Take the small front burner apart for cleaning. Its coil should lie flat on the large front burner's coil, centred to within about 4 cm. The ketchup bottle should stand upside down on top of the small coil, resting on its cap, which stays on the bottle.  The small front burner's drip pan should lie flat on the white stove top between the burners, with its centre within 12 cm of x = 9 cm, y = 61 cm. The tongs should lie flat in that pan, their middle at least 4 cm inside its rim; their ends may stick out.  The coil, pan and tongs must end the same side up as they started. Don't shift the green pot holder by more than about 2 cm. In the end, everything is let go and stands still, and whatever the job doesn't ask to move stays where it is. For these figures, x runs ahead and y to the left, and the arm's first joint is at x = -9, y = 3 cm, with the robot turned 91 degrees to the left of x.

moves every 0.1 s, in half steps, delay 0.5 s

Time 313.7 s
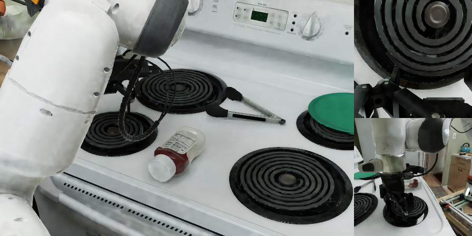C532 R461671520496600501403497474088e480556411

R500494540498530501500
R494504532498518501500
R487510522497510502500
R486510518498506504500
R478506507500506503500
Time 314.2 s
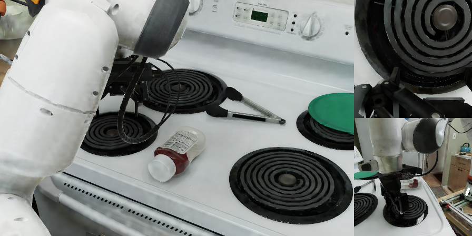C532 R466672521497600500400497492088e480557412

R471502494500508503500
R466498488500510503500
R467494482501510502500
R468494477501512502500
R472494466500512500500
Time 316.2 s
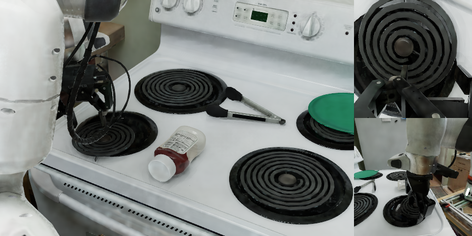C532 R452668504517598496402518512062e462545404

R483484500504498485500
R481484502502498486500
R484484505502498486500
R487482510502498489500
R490482513503498490500
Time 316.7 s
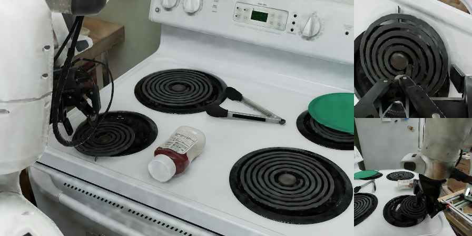C532 R449668499527596494405527513055e458544403

R494484515504498492500
R495484516505498494500
R492484516505498494500
R491484514504498495500
R491488512
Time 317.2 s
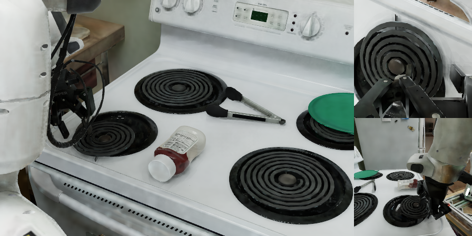C532 R447668497531595494406531512055e457543402

R494492509
R499496506
R502502503
R501504502
R501504502
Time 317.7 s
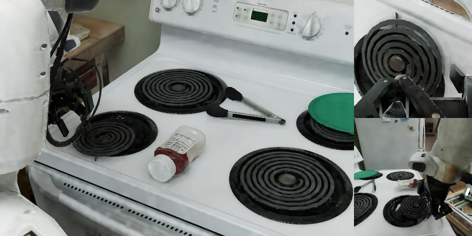C532 R446666498534594496407534512055e456543402

R501504502
R501504502
R501504502
R501504502
R500504500
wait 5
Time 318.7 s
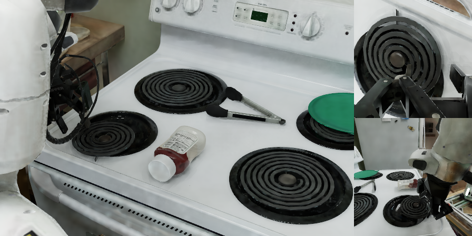C532 R446665499534594496407535512055e456543402

R500508497
R502516493
R504520495
R504524495
R501522494
R499522496
R498518497
R498514497
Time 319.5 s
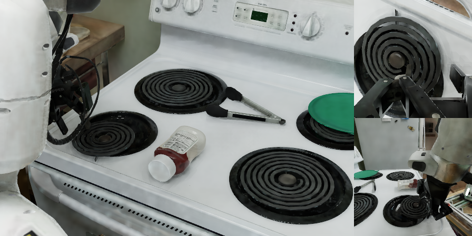C532 R446666499534594495407534512055e456544403

R502510496
R505508496
R509506496
R514506495
R515506494
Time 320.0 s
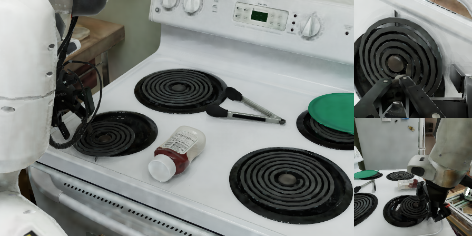C532 R447669498534594494407534511055e458545405

R516504495
R512504496
R511502494
R510502493
R510502493
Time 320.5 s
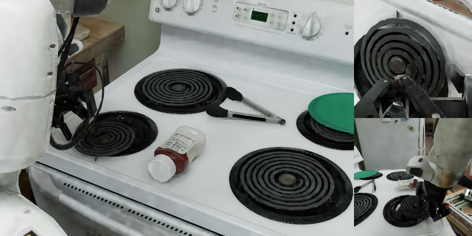C532 R448669498534594494407535512055e458545405

R510502493
R510502493
R510502493
R510502493
R510500493
R510500493
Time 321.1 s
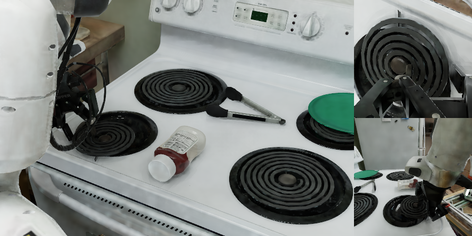C532 R449670498534594494407534513055e458545405

R510500493
R510500493
R510500493
R510500493
R514494495496502495500
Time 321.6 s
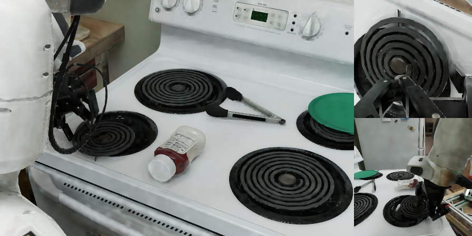C532 R449670498533594497407533512055e458544403

R519486496496502491500
R519478496495502484500
R519470496494502475500
R518462497492502463493
R516456501494504455493
R513456508496506451489
R517458512495508446493
R518468517495510446493
R520474517495510446500
